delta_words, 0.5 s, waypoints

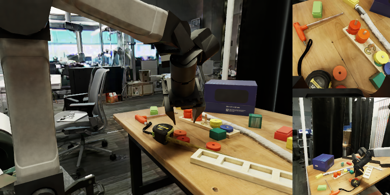R 102 172 508, 12 73 67, 99 -10 -6, 50. Camera 234, 0 20 98, 100 2 0

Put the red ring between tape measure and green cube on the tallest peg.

R left 6 down 1 near 10 cw 2 close 1
